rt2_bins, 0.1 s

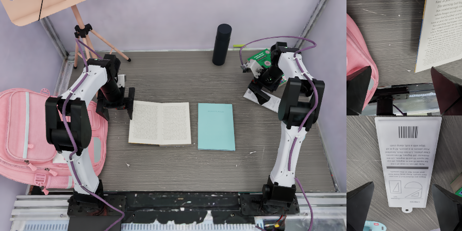R 453 -364 41, 11 19 -98, 84 -55 -2, 85. L 322 241 101, -1 -8 -100, 1 -100 8, 86. Camera -170 11 967, 49 2 -87, 0 -100 -2

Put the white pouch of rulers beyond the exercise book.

0 128 128 128 128 128 128 0 128 128 128 128 128 128 0
